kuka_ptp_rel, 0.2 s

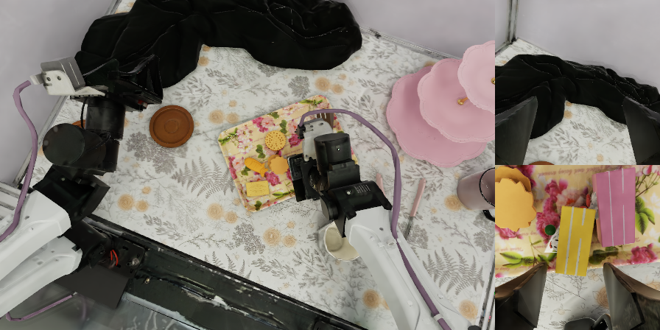R joints 33 102 64 -26 -2 -4, 315 -89 47, 36 27 -89, 61 -79 0, 58. L joints -14 56 24 38 -27 -21, 351 299 258, 96 26 10, 20 -90 39, 86. Camera 153 2 765, 19 8 -98, 36 -93 0

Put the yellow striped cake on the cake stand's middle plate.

R: PTP_REL {A1 0.04, A2 -0.08, A3 -0.10, A4 0.09, A5 0.02, A6 0.03}
R: GRIP(57.2)
